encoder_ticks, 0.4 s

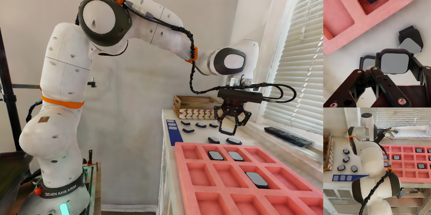R joints 3 15 -15 -95 5 110 -51, 624 -114 71, -1 0 -100, -61 79 1, 52. Camera 150 -474 286, 39 89 -26, 92 -38 7
2081,2216,1876,968,2101,3294,1466,52

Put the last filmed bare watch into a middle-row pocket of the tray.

2067,2121,1848,854,2073,3326,1545,12
